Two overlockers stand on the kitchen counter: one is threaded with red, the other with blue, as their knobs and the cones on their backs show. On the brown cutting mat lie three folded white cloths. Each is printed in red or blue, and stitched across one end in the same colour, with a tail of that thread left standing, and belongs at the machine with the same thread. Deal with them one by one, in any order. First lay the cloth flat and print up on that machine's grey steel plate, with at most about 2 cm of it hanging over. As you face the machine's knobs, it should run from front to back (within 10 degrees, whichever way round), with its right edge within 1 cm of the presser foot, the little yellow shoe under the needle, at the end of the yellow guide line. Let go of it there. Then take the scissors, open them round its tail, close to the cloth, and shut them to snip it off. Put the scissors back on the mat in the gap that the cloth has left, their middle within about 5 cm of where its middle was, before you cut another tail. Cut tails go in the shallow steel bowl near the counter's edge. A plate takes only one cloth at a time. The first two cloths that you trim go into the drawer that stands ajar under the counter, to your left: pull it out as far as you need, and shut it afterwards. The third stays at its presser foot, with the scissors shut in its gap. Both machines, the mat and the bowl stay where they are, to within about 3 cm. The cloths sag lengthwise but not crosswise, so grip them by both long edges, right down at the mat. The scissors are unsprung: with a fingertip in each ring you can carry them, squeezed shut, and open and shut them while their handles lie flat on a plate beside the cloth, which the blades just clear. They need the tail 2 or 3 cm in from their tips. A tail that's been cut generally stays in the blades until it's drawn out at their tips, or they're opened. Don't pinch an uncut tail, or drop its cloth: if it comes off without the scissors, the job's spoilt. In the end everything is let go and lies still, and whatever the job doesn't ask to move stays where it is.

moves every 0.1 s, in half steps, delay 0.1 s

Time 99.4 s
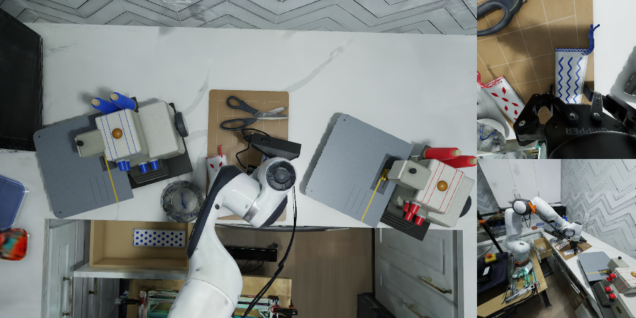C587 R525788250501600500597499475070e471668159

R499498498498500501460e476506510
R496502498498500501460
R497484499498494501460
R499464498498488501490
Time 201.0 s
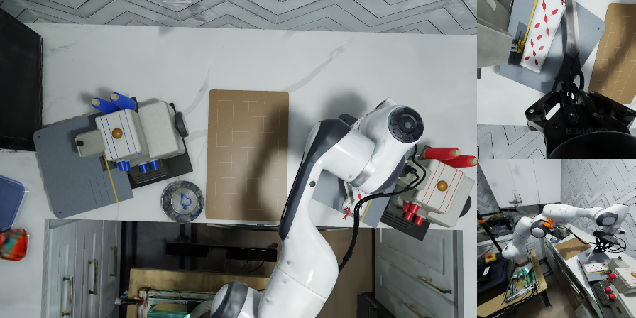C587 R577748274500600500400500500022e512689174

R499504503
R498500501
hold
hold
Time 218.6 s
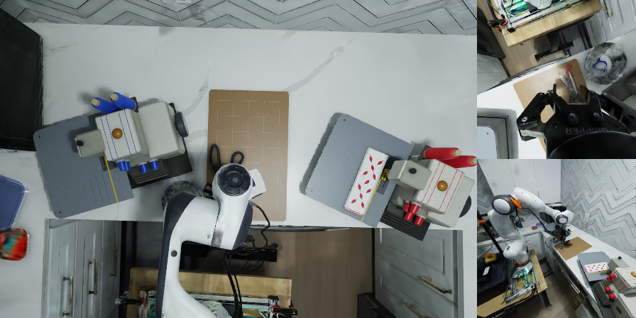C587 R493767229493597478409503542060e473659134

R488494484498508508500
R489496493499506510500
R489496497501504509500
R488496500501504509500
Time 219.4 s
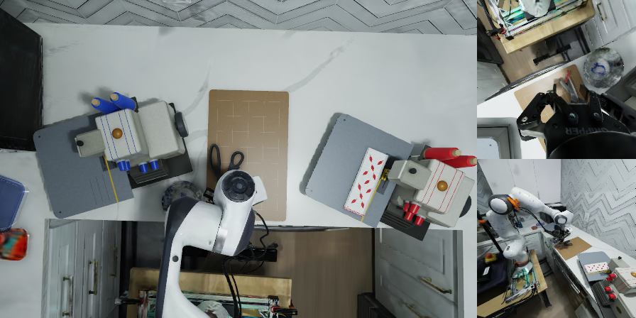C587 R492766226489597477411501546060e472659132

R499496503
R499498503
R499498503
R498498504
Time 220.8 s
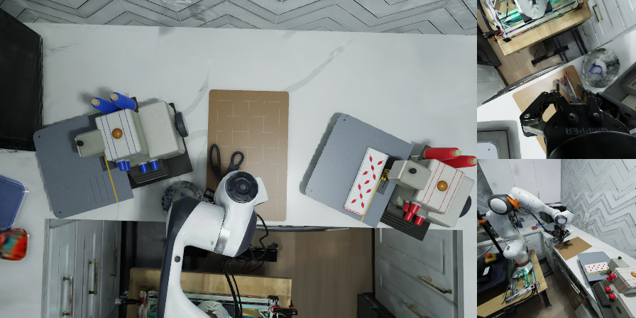C587 R490766225485596477413499550042e472659131

R486582485502544496500
R491584485502534496500
R493572488501522494500
R495560492501514494500
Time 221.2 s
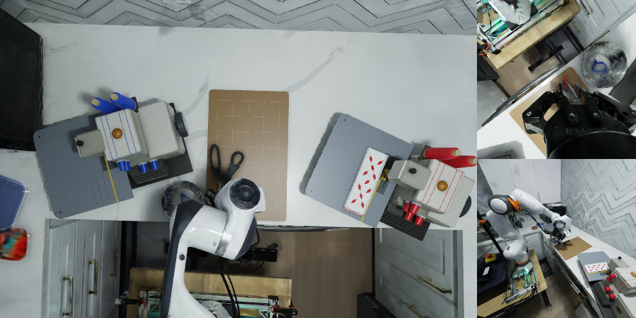C587 R488776223481596479424499564036e472659132

R496540498501510494500
R497526502504508495500
R496518505504506495500
R498514504504506495500
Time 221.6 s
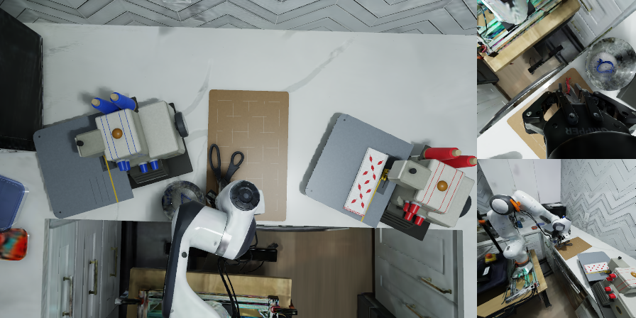C587 R488780222481596479425499566036e473659133

R498514504504506495500
R498514504504506495500
R497512502502506496500
R497508499
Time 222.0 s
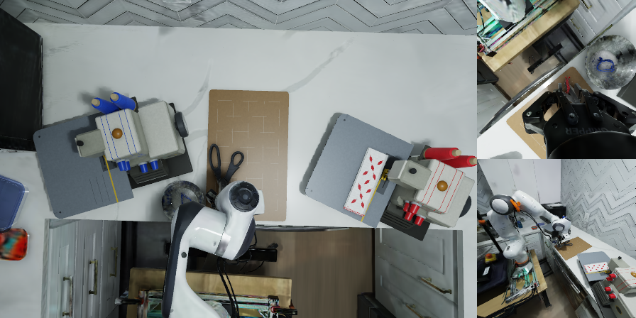C587 R488781222481596481426499567036e473659133

hold
hold
hold
R503498498
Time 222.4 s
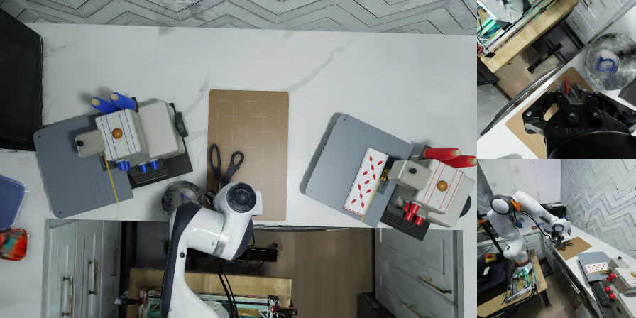C587 R487782222482597481427500569036e473659133

R503498498
R503498498
hold
hold
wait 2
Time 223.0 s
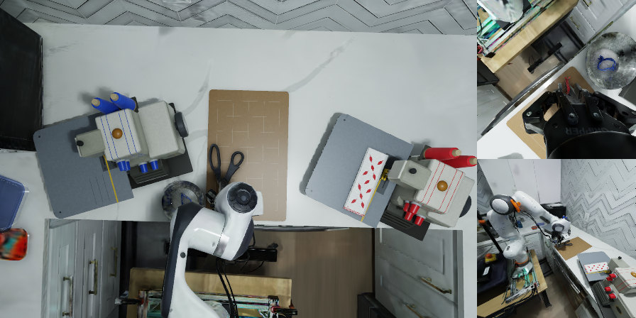C587 R488782222482597482427500569036e473659133

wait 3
R500498500500498500464
R500498500500498500464
R500498500500498500468
R500498500500498500478
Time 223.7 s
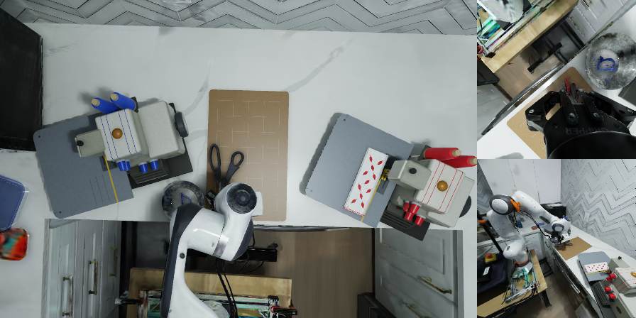C587 R487782222482597482427500569017e472659133

R500498500500498500488
R500498500500498500493
R500498500500498500493
R500498500500500500493
R502490485
R502484468
R502462468
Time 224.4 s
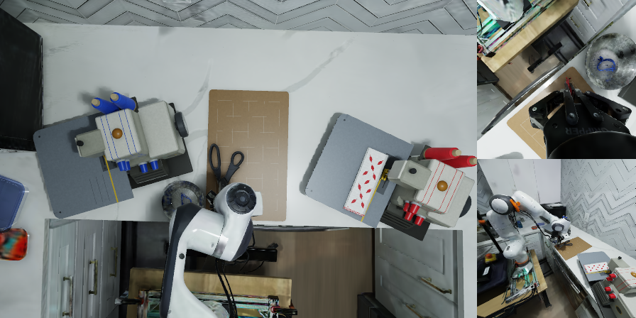C587 R487781222482597482427500568007e472659132

R499440472
R493406488500498500493
R488382500502494499493
R467388516505482497493
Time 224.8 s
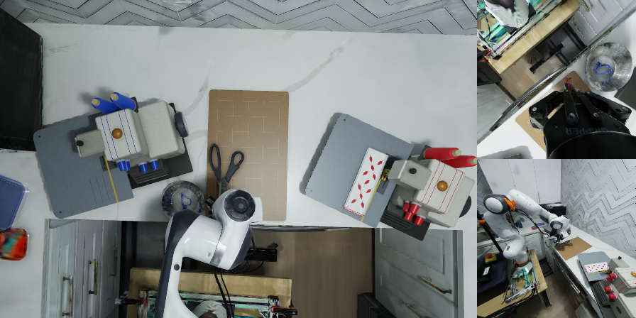C587 R487774219484597482426501568007e468659126

R449404524508472495493
R417444533514456492493
R393474536519442488493
R384498537522436486493
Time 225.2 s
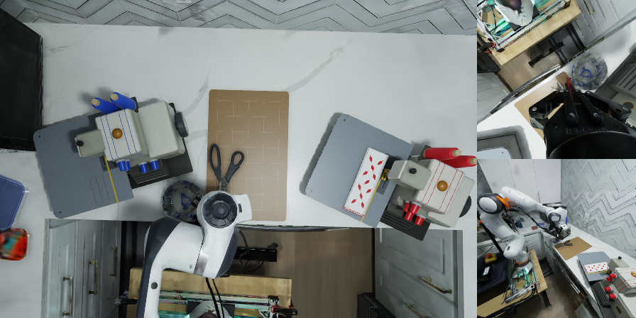C587 R479760222489598486417499556007e464659119

R387514542527436486493
R412546533523446488493
R436572526520454490493
R467590518514468492493
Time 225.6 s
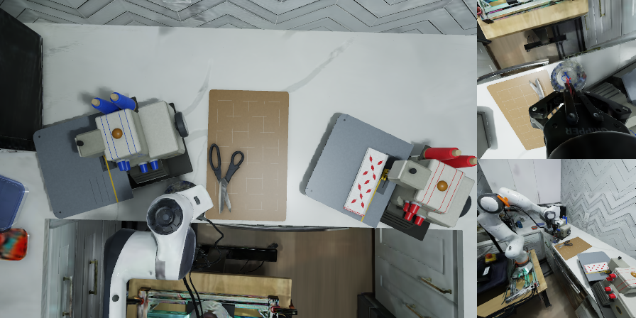C587 R461762227496600496404498529007e462659116

R487598513507480493493
R498584513504488495493
R501566513501492497493
R500540514
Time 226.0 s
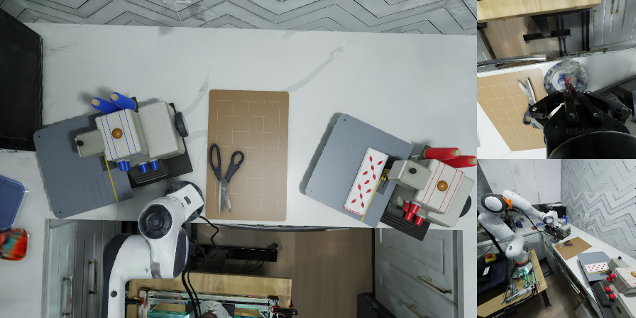C587 R458774228499600500402499519007e463659118

R500522514
R497512514
R498508513
R498506513
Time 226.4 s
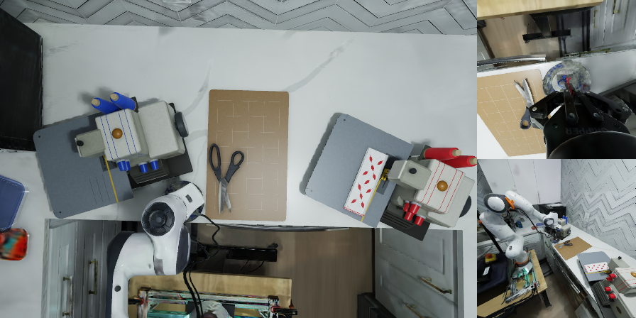C587 R458777228499600499402499519007e463659120

R498506513
R497506511
R498506508
R499502506
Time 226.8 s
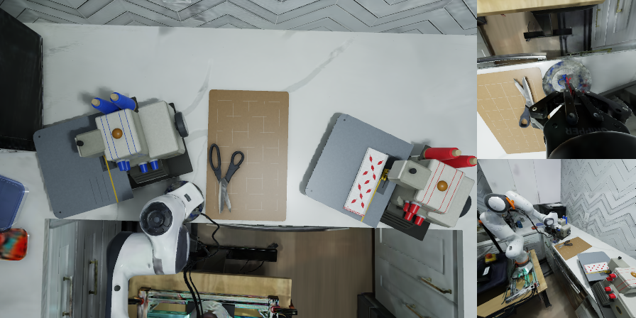C587 R458778229500600500401500516007e464659121

R499500506
R500496504
R500496504
hold
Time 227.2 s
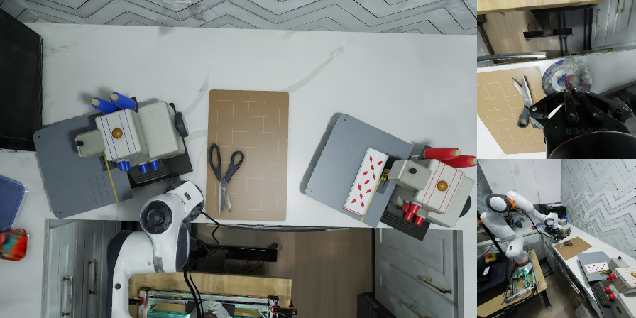C587 R458778229500600500401500516007e464659122

hold
hold
hold
hold
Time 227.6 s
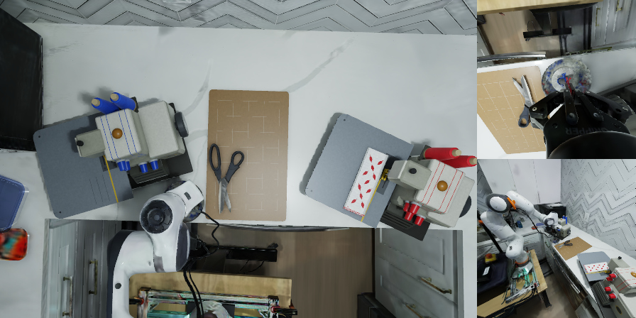C587 R458778230500600500401500517007e464659122

hold
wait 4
R501500497500500500540
R501498497500500500540
R501498497500500500540
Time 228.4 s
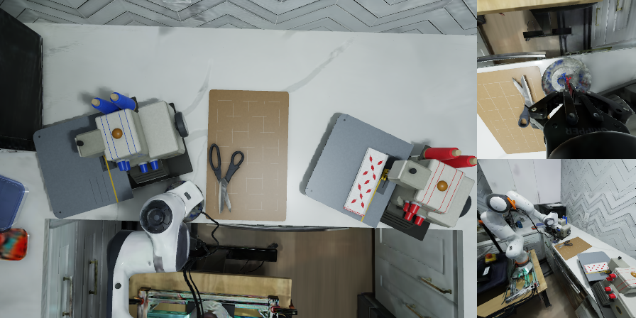C587 R458778230500600500401500517014e464659122

R501498497500500500540
R501474497500500500540
R501452497500500500532
R509418504500500500523
